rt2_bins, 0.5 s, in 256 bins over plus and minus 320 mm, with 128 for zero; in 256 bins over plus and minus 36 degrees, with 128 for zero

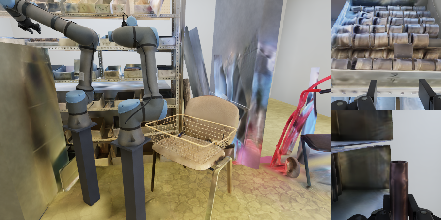R 670 259 864, 80 59 -9, 7 5 100, 21. L 78 757 826, 69 55 -47, 63 -78 0, 50. Camera -669 -865 647, 82 49 -29, 52 -86 0

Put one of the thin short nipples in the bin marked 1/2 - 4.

0 139 137 107 100 165 126 255 128 128 128 128 128 128 111
